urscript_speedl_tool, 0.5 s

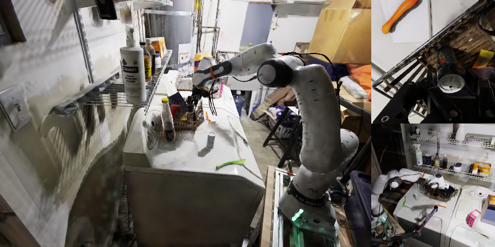R 76 547 1113, -19 97 17, -66 0 -75, 54. Camera 630, 3 53 85, 100 -6 0

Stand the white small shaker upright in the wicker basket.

speedl(in_tool([-0.014, 0.003, -0.075, 0.00, 0.00, 0.00]), a=5)
rq_move(93)
